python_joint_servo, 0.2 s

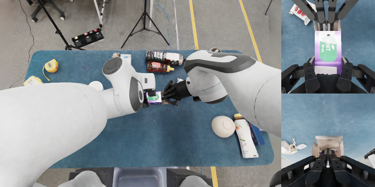R joints 6 6 -1 -144 62 128 -4, 419 -85 137, -7 69 -72, -100 -8 1, 1. L joints -15 4 -15 -146 -45 156 51, 411 -15 134, 3 -37 -93, -100 -7 0, 52. Camera 159 12 831, 37 1 -93, 4 -100 1
right.servo_j([0.100, 0.098, -0.015, -2.520, 1.087, 2.237, -0.077])
right.gripper.move(0.001)
left.servo_j([-0.269, 0.062, -0.264, -2.548, -0.783, 2.720, 0.886])
left.gripper.move(0.052)

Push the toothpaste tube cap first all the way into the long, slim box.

right.servo_j([0.105, 0.098, -0.016, -2.528, 1.103, 2.247, -0.093])
right.gripper.move(0.000)
left.gripper.move(0.011)
